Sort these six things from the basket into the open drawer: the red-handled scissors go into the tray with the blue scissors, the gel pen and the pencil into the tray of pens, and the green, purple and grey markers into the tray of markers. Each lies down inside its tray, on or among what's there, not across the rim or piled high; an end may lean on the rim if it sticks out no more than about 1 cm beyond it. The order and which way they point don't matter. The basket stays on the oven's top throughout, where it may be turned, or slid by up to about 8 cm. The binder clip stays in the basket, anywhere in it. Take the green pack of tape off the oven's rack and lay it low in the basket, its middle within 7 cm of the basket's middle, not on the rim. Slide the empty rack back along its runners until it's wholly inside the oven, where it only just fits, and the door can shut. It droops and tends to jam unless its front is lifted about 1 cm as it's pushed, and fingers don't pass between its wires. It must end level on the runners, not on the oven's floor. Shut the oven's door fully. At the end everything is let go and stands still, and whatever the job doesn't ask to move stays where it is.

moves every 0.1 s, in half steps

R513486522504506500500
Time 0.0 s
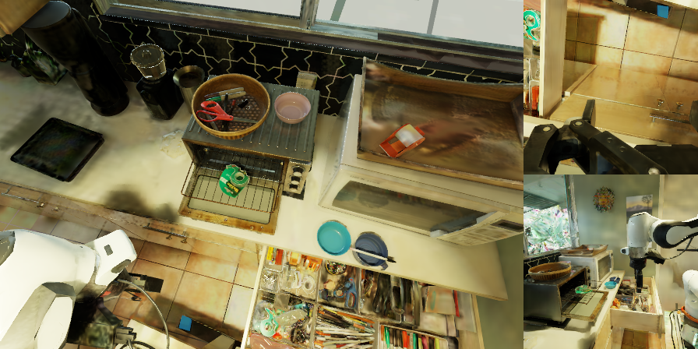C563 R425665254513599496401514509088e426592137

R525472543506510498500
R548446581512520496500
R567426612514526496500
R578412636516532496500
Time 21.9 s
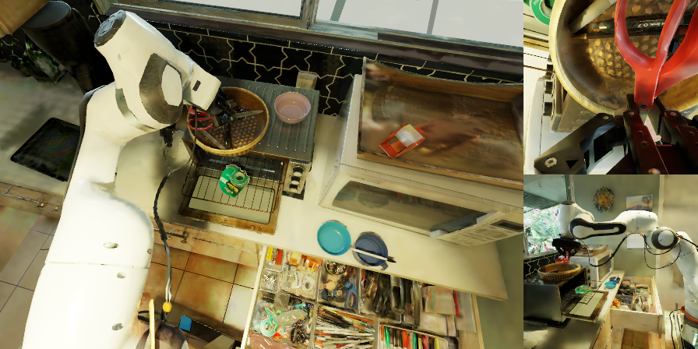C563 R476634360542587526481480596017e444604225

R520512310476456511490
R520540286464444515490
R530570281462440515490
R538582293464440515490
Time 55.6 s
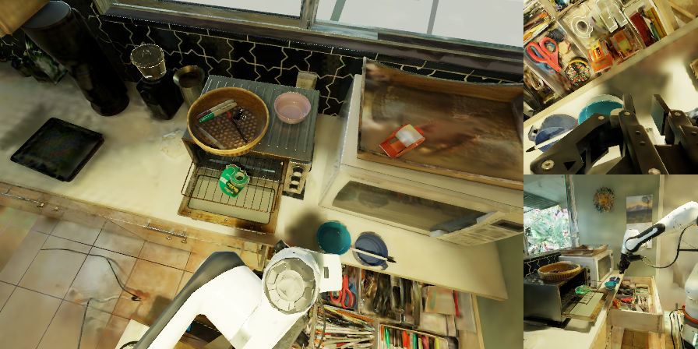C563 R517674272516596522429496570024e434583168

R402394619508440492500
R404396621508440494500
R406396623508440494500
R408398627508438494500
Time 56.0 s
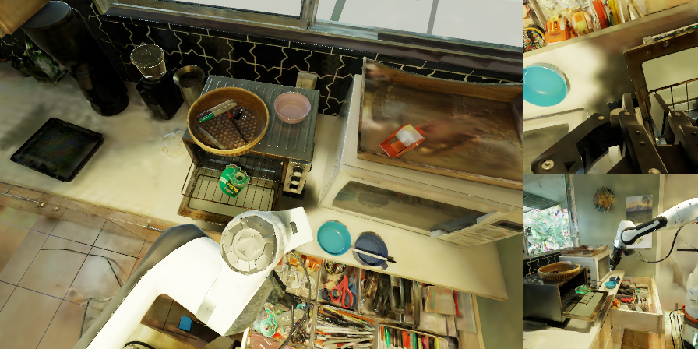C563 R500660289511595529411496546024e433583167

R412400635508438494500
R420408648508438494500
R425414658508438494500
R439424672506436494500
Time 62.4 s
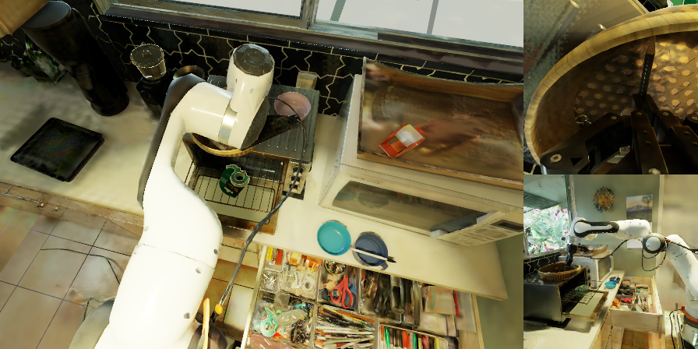C563 R478651365485593533412502453007e456610228

R490354498524506497494
R491386456518518499494
R492428442512522502494
R495468394504538506494
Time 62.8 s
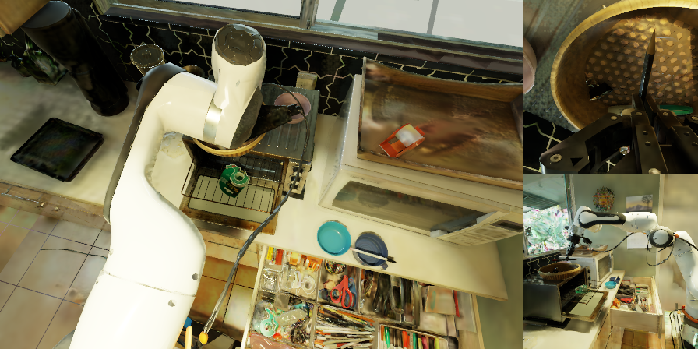C563 R478635361490590541410509458007e453601219

R500496354500550510494
R501512322498558512494
R506526298496562512494
R508548286494566514494
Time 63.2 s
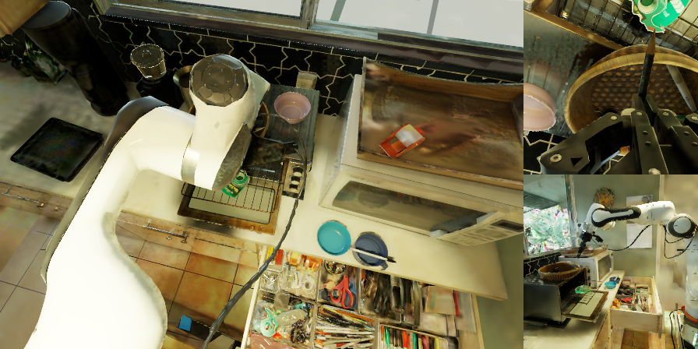C563 R480633340498590543402506483007e446588197

R524576291494568514494
R542584303494568512494
R563576326498568510494
R577566344500568508494
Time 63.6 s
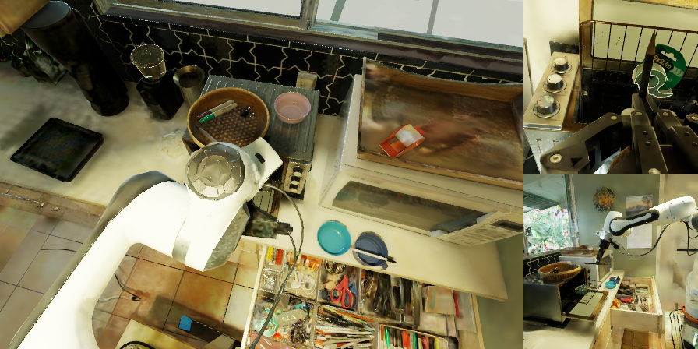C563 R487648310506593537401500515007e437583176

R588562363502568506494
R596560377502566506494
R601560387502566506494
R607560395502564504494
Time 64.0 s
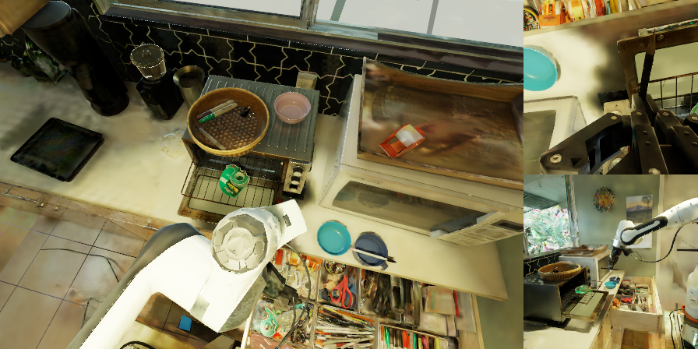C563 R502662288514594531411498545007e432583166

R611558399502564504494
R613558403502564504494
R615558405502564504494
R617560405502564504494
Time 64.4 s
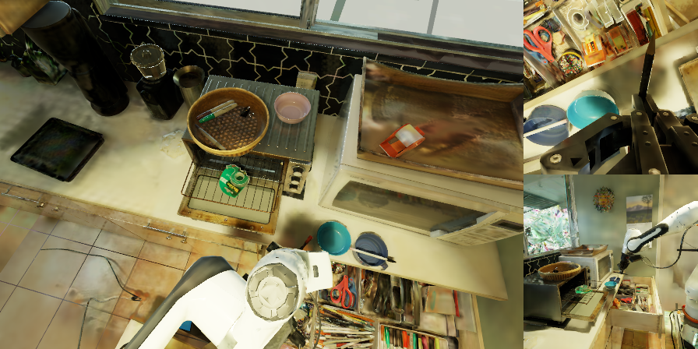C563 R518676269519595524428497570007e431584165

R619564409502564504494
R621570413500564504494
R624578420500564504494
R626586424500564504494
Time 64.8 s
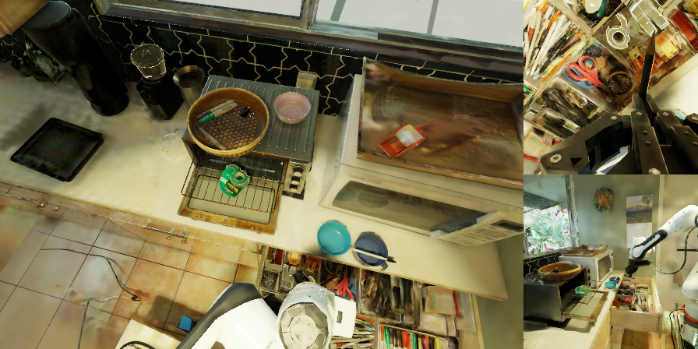C563 R532689251522596516452497588007e434583169

R628594426500566504494
R630600428498566504494
R630606430498564504494
R632610432498564504494
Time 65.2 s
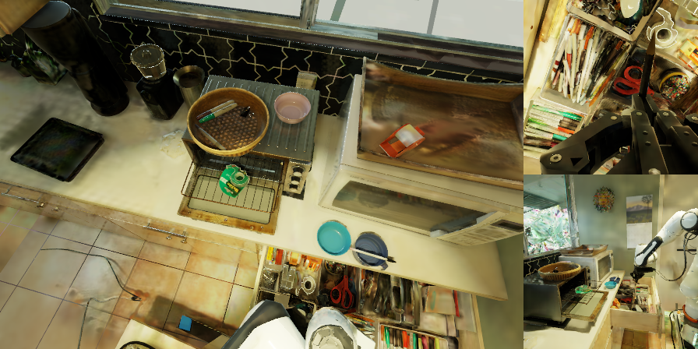C563 R545707235522597507481498598007e446584176

R634614436498564504494
R638618438496562504494
R629634452496554502494
R621648464496548500494
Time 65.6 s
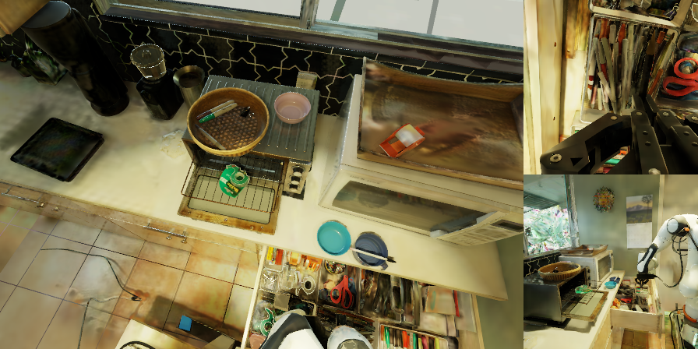C563 R556726222519598499509499600007e462589185

R598660487498532498494
R580666504498520496494
R568644516498512496494
R561620520498510496494
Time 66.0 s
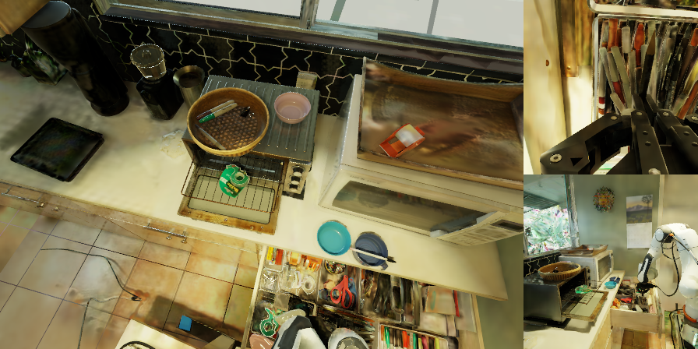C563 R560749218517598496517501598007e479599194

R561582522500508494494
R559554524500506494494
R557528524500506494494
R555512522500506494494
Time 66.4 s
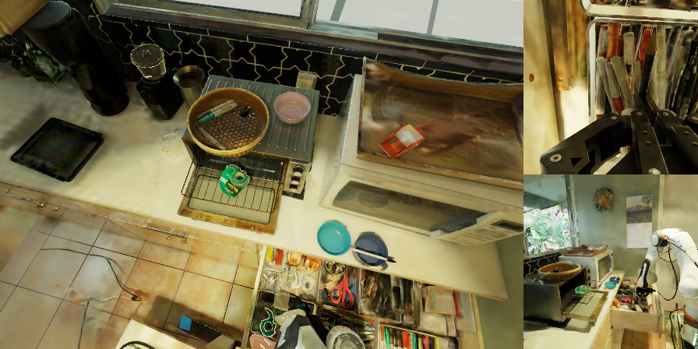C563 R561758218517598496518501598007e486605198

R551502522500508494494
R549500521500506494494
R547502521500506494494
R545502519500506494494
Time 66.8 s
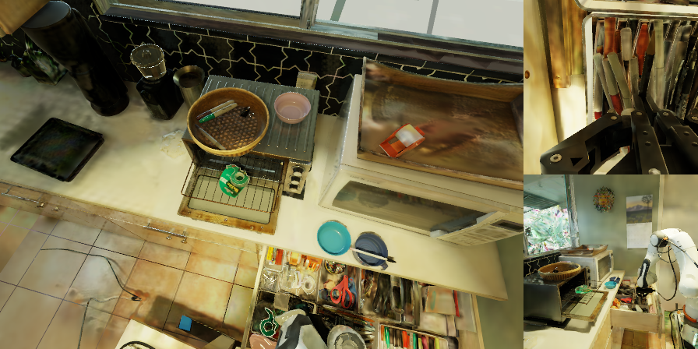C563 R563758219518598496519501598007e486606198

R544502517500506494494
R536500515
R526498513
R516498508
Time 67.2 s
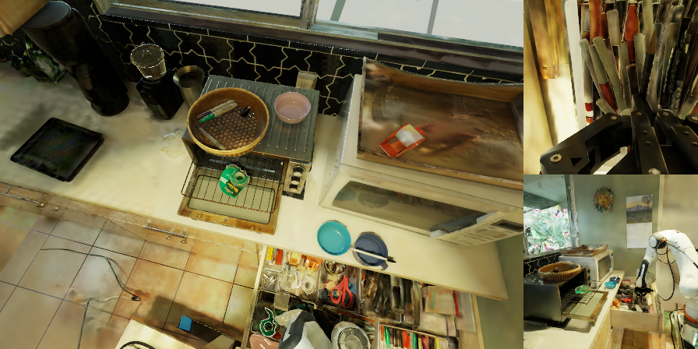C563 R567759221520598496521500598007e488608200

R506496502
R500494498
R496494496
R496494496
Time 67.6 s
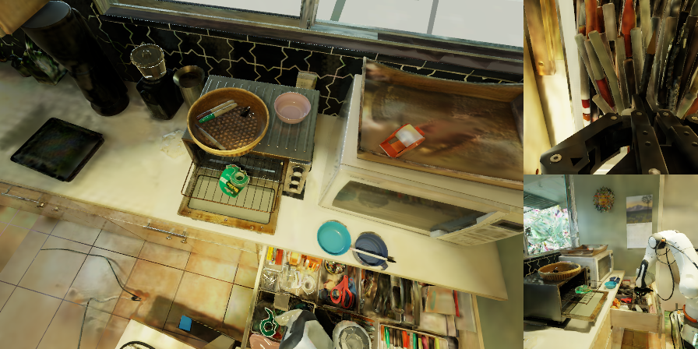C563 R568759221520598495521500598007e488608200

R494494498
R494494498
R494494498
R494494498
R494494500
R494494500
R494496500
R494498500
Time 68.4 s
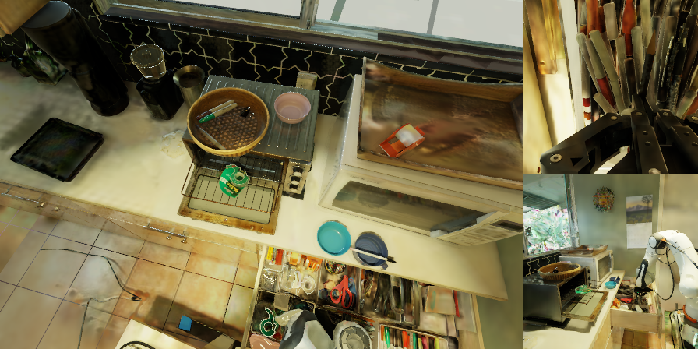C563 R568758221520598495521500598007e488608200

R494498500
R496500500
hold
hold
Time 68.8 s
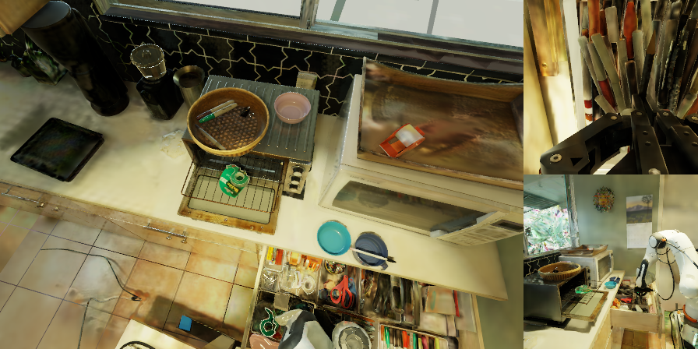C563 R567758221520598495521500598007e487607200

hold
hold
R502500500500498500514
R502498500500498500513
R502498500500498500513
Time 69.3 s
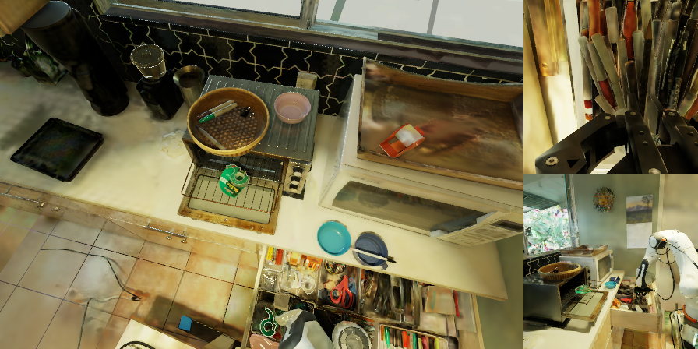C563 R567758221520598495521500598017e487607200

R502496500
R502476500
R502456500
R502412500
